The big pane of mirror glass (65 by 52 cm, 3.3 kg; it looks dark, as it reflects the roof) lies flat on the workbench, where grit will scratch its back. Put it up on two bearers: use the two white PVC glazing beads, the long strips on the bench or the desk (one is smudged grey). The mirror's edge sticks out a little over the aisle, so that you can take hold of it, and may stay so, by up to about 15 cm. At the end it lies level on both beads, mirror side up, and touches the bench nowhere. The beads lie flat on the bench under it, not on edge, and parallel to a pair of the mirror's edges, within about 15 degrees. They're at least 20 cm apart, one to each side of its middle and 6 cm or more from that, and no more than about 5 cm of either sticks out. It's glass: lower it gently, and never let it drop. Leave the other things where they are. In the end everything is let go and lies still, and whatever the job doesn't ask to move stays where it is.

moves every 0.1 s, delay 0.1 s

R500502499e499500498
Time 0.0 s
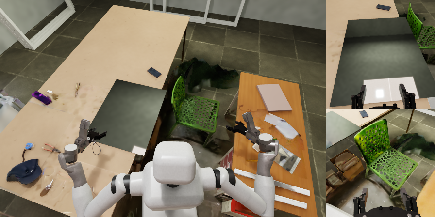C557 R612762388463558572590502544070e623752266 L395761376528558577594499467070e401762259

R500509498500502502500e497499492
R501518496501504503500e493497483
R503527491500507505500e489494475
R506532487500510507500e486491470
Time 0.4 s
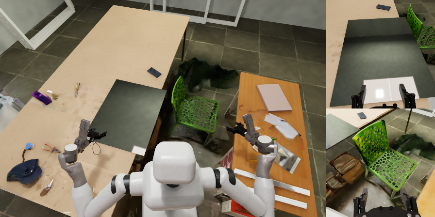C557 R612766388465556575591504540070e621751261 L395761376528558577594499467070e401762259

R511535482500513508500e484486465
R518537476499518509500e482481463
R526538470498522509500e480476462
R532537463497525508500e480471464
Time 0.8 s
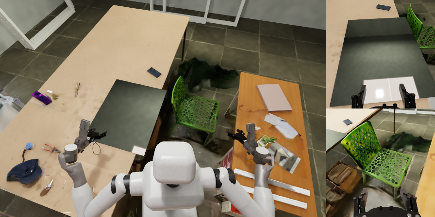C557 R619778381476551583597515519070e615745248 L395761376528558577594499467070e401762259

R538535457495527507500e480468467
R541533451494528506500e480467472
R540528449494527505500e481468476
R535523451494523503500e484471482
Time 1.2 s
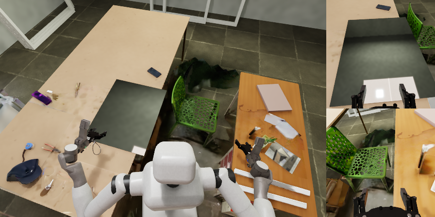C557 R636790365505553584595524480070e608734236 L395761376528558577594499467070e401762259

R526517460495517502500e488478487
R515510474497511501500e492486493
R506504489499504500500e497494497
R500501497
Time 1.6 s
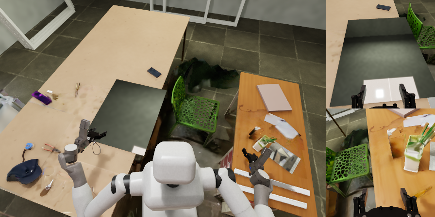C557 R646795352521558579588525458070e603726231 L395761376528558577594499467070e401762259

hold
hold
hold
R502501500500502500500e501500500
R509501499500505500500e503501502
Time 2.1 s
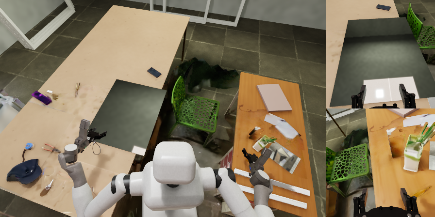C557 R646795352521558579587525458070e603726231 L395761376528558577594499467070e401762259

R517501499500508500500e506501503
R525502498500512499500e509501505
R532503496500515499500e511502507
R535505492499518500500e513502508
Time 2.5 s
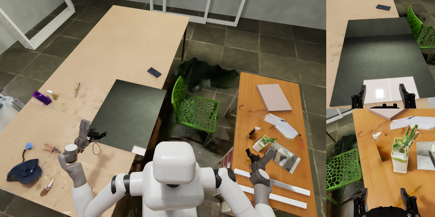C557 R654796351533558575580524446070e606726232 L395761376528558577594499467070e401762259

R538508487498521500500e514502510
R537510482497523501500e515502511
R535513476496524502500e515502512
R532515471495525503500e515502512
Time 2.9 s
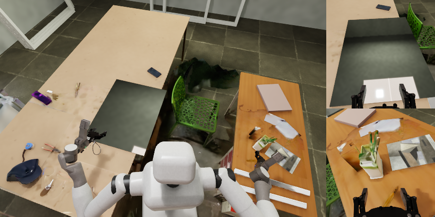C557 R671800344555560558558522422070e611726236 L395761376528558577594499467070e401762259

R526518466493526504500e515502513
R519519463492525504500e515501514
R511518463492524505500e514501513
R505517462491523506500e513501512
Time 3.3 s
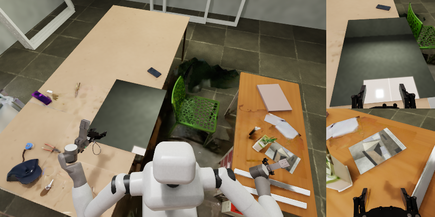C557 R681807328568568527523515404070e617727241 L395761376528558577594499467070e401762259

R499514466492520506500e511500511
R496512470492517505500e509500510
R494510474493514504500e508500509
R494507482495510504500e506500506
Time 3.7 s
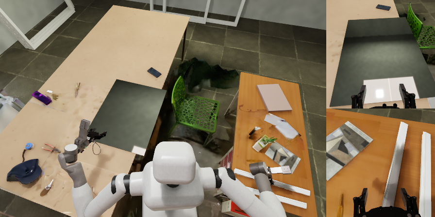C557 R681812314566575501496505400070e620727245 L395761376528558577594499467070e401762259

R496504490497506502500e503500504
R499500497e501500502
hold
hold
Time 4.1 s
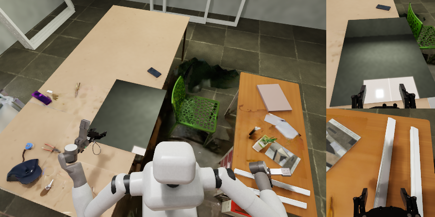C557 R680814309564576491486500401070e622727247 L395761376528558577594499467070e401762259

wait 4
R499502501
R499504502500502500500
R498505501e498513501
R498505502500502501500e496515500
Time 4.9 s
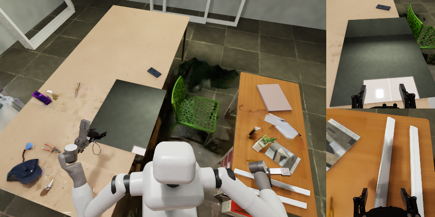C557 R679815310564576490485500401070e622728248 L395761376528558577594499467070e401762259

R498506500501503501500
R499506501500503500500
R499506500
R499505502500502500500
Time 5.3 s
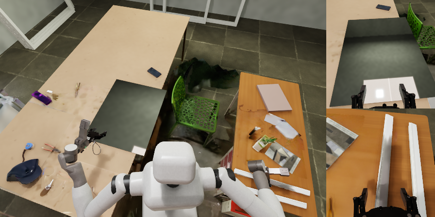C557 R679817310563577488481500402070e622732249 L395761376528558577594499467070e401762259

R499505500
R498505501500502501500
R498505501500503501492
R499505501500503500492
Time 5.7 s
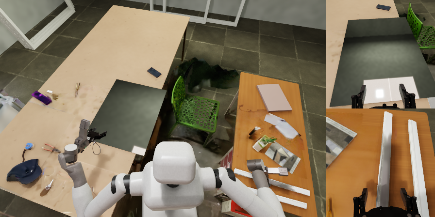C557 R678818311562577486478500402069e623733251 L395761376528558577594499467070e401762259

R499505501500502500495
R499505501500502500500
R499505501e508495509
R498506501500502500500e509493510
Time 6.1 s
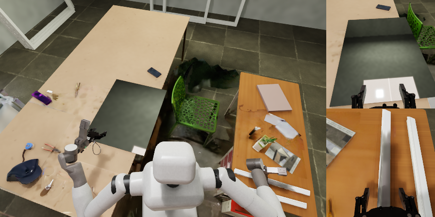C557 R677820311562577484475500403063e624734253 L395761376528558577594499467070e401762259

R499505500499502500500
R499505499
R499505500500502500500
R498505500500503500500e508495510
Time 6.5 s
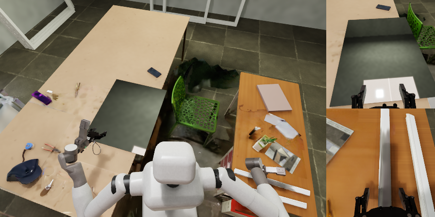C557 R677822312561577483472500404063e626733256 L395761376528558577594499467070e401762259

R499505501499502500494e509493510
R501505500499499500494
R501506498
R500505498
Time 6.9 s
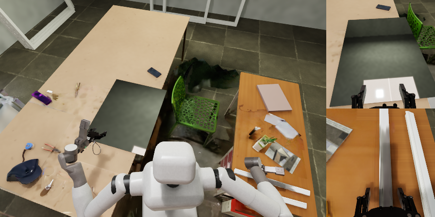C557 R677824312561577481471500404058e628732258 L395761376528558577594499467070e401762259

R500505499e505494506
R500505500e506493508
R501504499
R500504498
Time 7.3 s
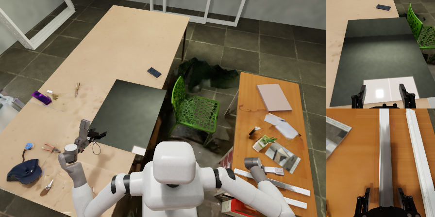C557 R676825312561577482471500404057e630730260 L395761376528558577594499467070e401762259

R500504498
R501504499
R501504500
R500504500e504497506
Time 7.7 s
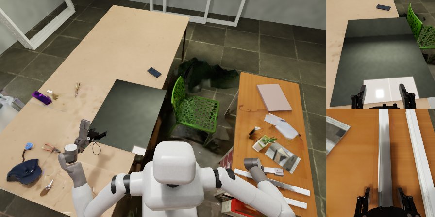C557 R677827312561577481471500404057e630730261 L395761376528558577594499467070e401762259

R500504500e504496506
R501503499
R501503498
R500504499
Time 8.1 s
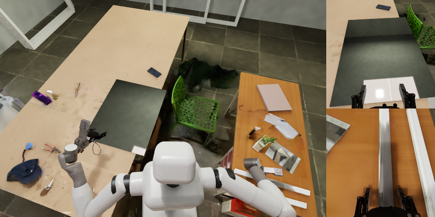C557 R676828312561577481471500404057e631730262 L395761376528558577594499467070e401762259

R500504499
R500504500
R501502500
R500500500
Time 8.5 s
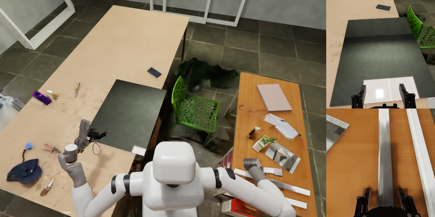C557 R677829312561577481471500404057e631730263 L395761376528558577594499467070e401762259

R500500500
hold
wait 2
R500499499
R501498498500501499500
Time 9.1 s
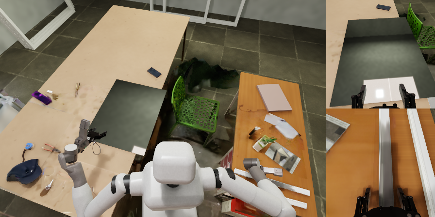C557 R677829312561577481471500404057e631730263 L395761376528558577594499467070e401762259

R500499498500501499460
R500499498499500500460
R499500499499500500460
R500500500500500500470
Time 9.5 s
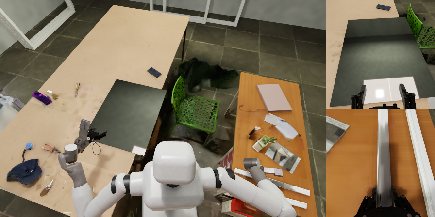C557 R677828312561577481470500405031e631730262 L395761376528558577594499467070e401762259

R500500500500500500470
R500500500500500500470
R505481497500496500490
R511462494500492499490
R519456487500488498490
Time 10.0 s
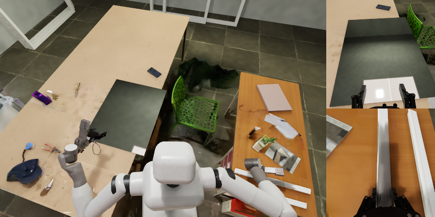C557 R678823312562577483475500403031e629728259 L395761376528558577594499467070e401762259

R523459483500484499490e467486453
R525459479500484498490e462489454
R525459480501485498490
R520460485500484498490
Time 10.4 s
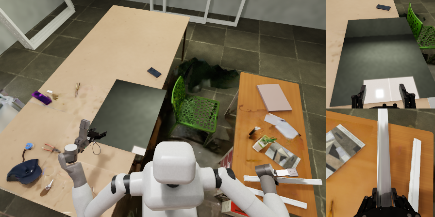C557 R687807307565576499499500400031e618722242 L395761376528558577594499467070e401762259

R517460488500484498490e466498473
R504465502502484497490e469504478
R494469513504485496490
R484473521504483496490
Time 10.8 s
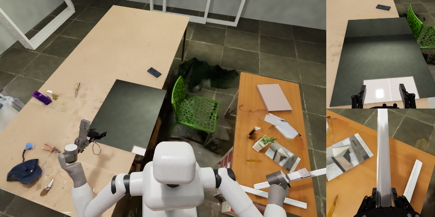C557 R691794305565574513520500402031e607719232 L395761376528558577594499467070e401762259

R483473520502483496490e477505488
R482474521502484496490e478510490
R483472524504484496490
R482473524504483496490
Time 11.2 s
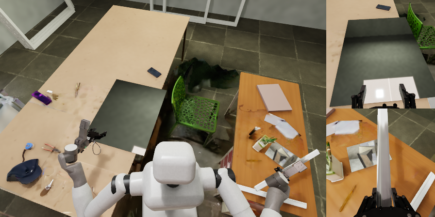C557 R683782316562570536547503412031e598720227 L395761376528558577594499467070e401762259

R483473522503483496490e484508494
R482474521502484496490e485514495
R483472523504484496490
R483472523504483496490
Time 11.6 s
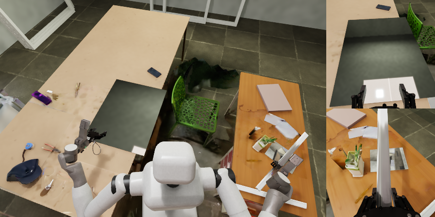C557 R676773324556566551566503425031e593721225 L395761376528558577594499467070e401762259

R484473521502484496490e495509499
R483474522502484496490e498515501
R482471525505483496490
R483472523504483496490
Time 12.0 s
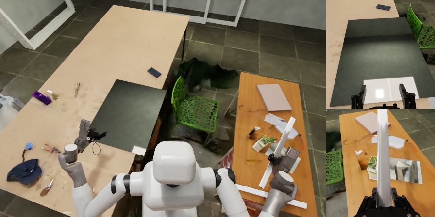C557 R667761335542560568584502446031e592723225 L395761376528558577594499467070e401762259

R484474522503483496490e509508504
R492485513501490497490e506512504
R499492505
R501498500
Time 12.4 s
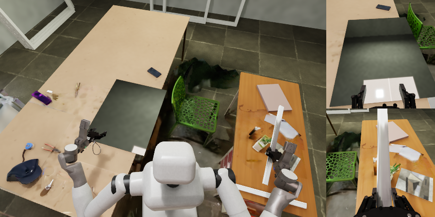C557 R661753342531556577593500463031e594725226 L395761376528558577594499467070e401762259

hold
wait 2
R499501501e500502500
R496505505501499502490e501507501
R490512510503497505490e503513503
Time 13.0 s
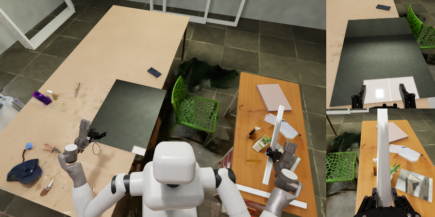C557 R661753342531556577593500463031e594726226 L395761376528558577594499467070e401762259

R483518517504495507490e504518505
R477522523505494509490e506524508
R470524530506491511490e508529511
R463525536507489512490e509534515
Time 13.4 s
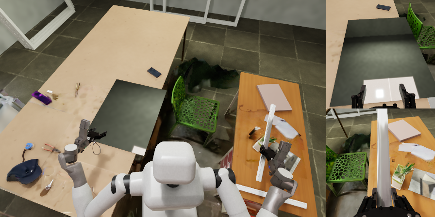C557 R655760347521555581594510468031e595732228 L395761376528558577594499467070e401762259

R455524542508487512490e509537519
R445521547509485513490e509539523
R437516551510483513490e510541529
R429509554510480513490e512541534
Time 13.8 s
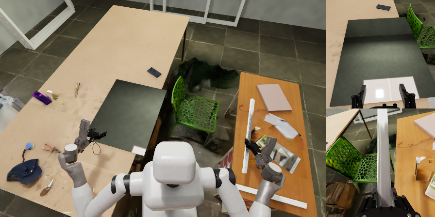C557 R634771365493547588595531491031e599748237 L395761376528558577594499467070e401762259

R421501555510478512490e513540540
R414493553510476510490e513537545
R409486548511474508490e512534549
R405480542511472506490e512530553
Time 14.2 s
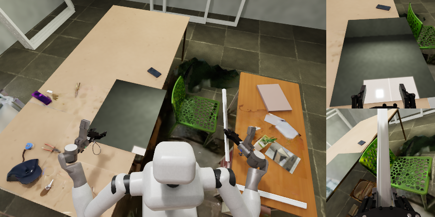C557 R601771385459532585586544525031e604763253 L395761376528558577594499467070e401762259

R404475534511471504490e513524556
R405472524511471501490e512518558
R408473515510471498490e512512559
R413475506509471495490e512506560
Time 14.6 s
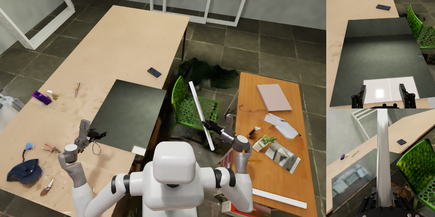C557 R562763396427519565567541562031e608772275 L395761376528558577594499467070e401762259

R420478498509472492490e512500559
R429483491509473490490e511494556
R439490486508475488490e511488553
R450497485507477486490e511483549
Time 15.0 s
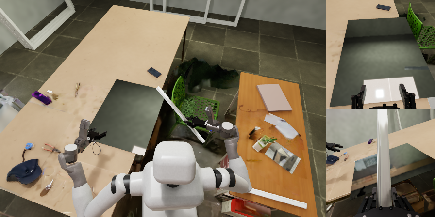C557 R531756393409523535540526588031e612771298 L395761376528558577594499467070e401762259

R461503484507479484490e511479546
R471508485506482483490e510476541
R481511487505484483490e510475536
R490514489505486483490e509473531
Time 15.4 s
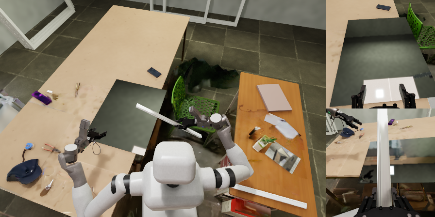C557 R517759386410542511517511598031e616763315 L395761376528558577594499467070e401762259

R498515493504489483490e509473526
R504516495503491483490e508473522
R508515497503493484490e508475518
R511513499503494486490e507477514
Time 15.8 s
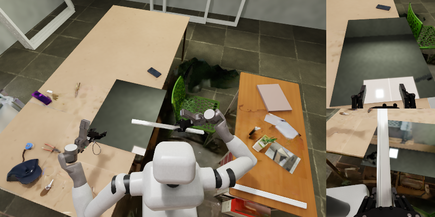C557 R516765383420560502505504600031e619754325 L395761376528558577594499467070e401762259

R513512500502496488490e506480511
R513510501501497490490e505483508
R511508501500498492490e504486506
R509505502501499494490e503490504
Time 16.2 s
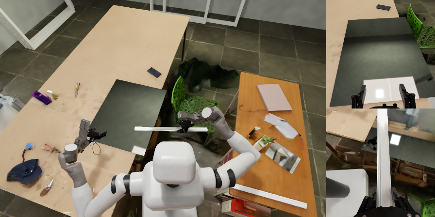C557 R521771383432574498498500600031e621746329 L395761376528558577594499467070e401762259

R506503501501500496490e502494502
R502501500e501497501
hold
hold
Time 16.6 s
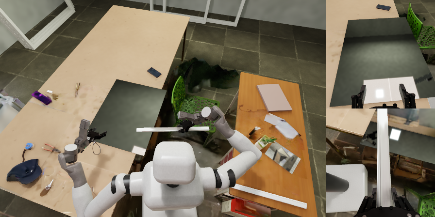C557 R523771383436577499498499600031e622743330 L395761376528558577594499467070e401762259

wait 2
L502500501e500501501
L508501504500502499500e500502504
L517501509501505497500e499504509
L526500514502508496500e499506514
L535499517502510495500e499507519
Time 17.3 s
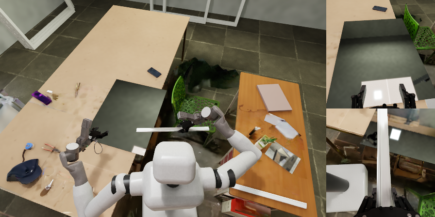C557 R523772383436577499498500600031e622743330 L399761379533557576593497462070e401763262

L543498519503512495500e499508522
L550497521503514495500e499508526
L556495521503515495500e499507530
L562492519503517495500e498506533
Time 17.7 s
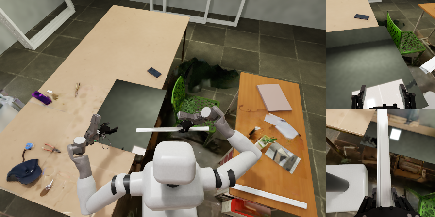C557 R523772383436577499498500600031e622743330 L417761387549551571584492447070e400766271

L565490517503519496500e498504536
L567489513503520497500e498501538
L569489509504520498500e499499538
L569489504503520499500e499496539
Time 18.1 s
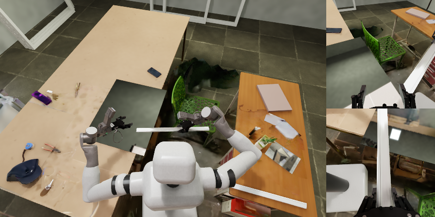C557 R523772383436577499498500600031e622743330 L443757393569545557567491426070e399767285

L566490500502520501500e498492540
L562492496503520503500e498489540
L558495492503520504500e499487538
L553498489501519505500e499484536
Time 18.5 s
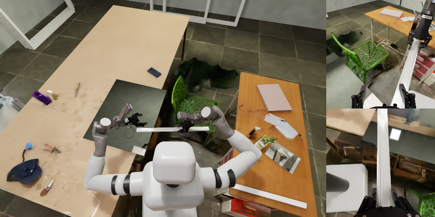C557 R523772383436577499498500600031e622743330 L469754393581545537544494410070e398764300

L546500487501518506500e498482534
L540503486501516507500e498480530
L533506486501514507500e499480527
L526508487501512508500e499480524
